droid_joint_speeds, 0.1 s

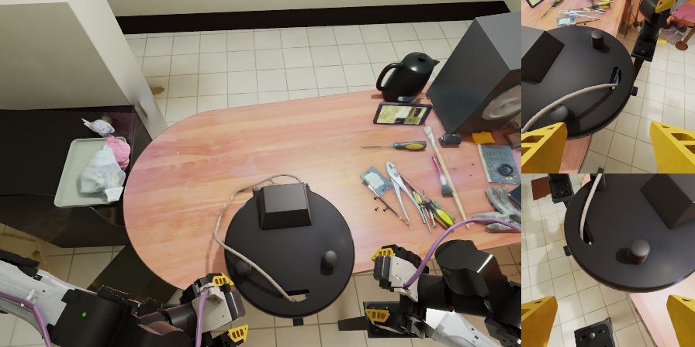R joints 43 21 43 -69 -21 -22, 56 -176 190, 21 70 -68, 96 -28 0, 92. L joints -108 36 45 -52 -30 -26, 17 96 215, 28 -75 -60, -93 -36 1, 69. Camera -26 36 830, 46 1 -89, -1 -100 -2

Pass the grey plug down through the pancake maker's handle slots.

[0.00, 0.00, 0.00, 0.00, 0.00, 0.00, 0.00, 0.00, -0.01, -0.02, 0.02, 0.00, 0.02, 0.25]
